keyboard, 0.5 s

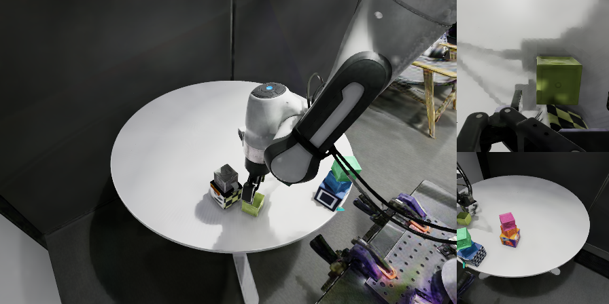R 88 587 424, 2 100 0, -45 0 -89, 88. Camera 676, 1 70 71, 100 -1 0

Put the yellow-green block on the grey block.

> r1 x1
